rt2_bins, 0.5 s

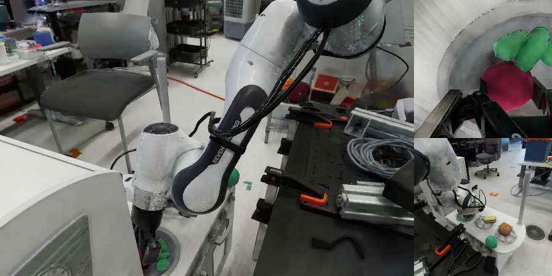R 618 216 -16, 10 27 -96, -81 59 8, 52. Camera 291 522 598, 36 -76 -54, -90 -43 0

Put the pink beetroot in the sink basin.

0 128 128 128 128 127 128 219
